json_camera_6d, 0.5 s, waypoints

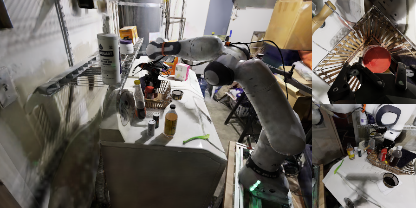R -42 -93 1118, -23 91 35, -67 -41 62, 71. Camera 621, 6 -85 -53
{"arm": {"position": [-0.042, -0.093, 1.118], "rotation": [-0.709, 0.087, -0.700, -0.666, -0.410, 0.623], "gripper": 0.071}}

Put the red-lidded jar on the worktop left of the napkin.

{"arm": {"position": [-0.038, -0.191, 1.053], "rotation": [-0.708, 0.071, -0.703, -0.662, -0.414, 0.625], "gripper": 0.031}}
